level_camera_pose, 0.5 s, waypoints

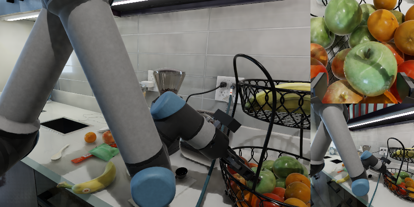R 253 284 472, 79 61 6, 8 -1 -100, 78. Camera 392, 1 23 97, 100 -3 0
R563571368579561506508499400078

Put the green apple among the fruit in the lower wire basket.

R549557367579561506508499400085
